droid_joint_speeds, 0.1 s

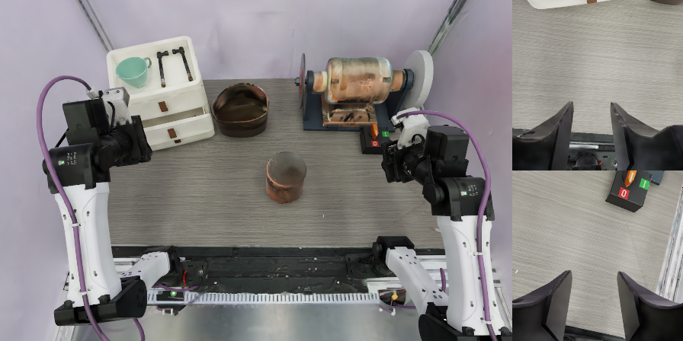R joints -2 41 63 -60 -5 -16, 198 -302 258, 79 7 -61, 21 -96 17, 46. L joints 5 61 89 -72 4 -1, 230 314 320, 72 -2 -69, 5 -100 8, 34. Camera -175 30 909, 49 2 -87, -4 -100 -4

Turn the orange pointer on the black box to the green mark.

[-0.04, 0.36, -0.06, 0.40, 0.00, 0.08, 0.50, -0.05, 0.37, 0.27, 0.09, -0.10, -0.05, 0.62]
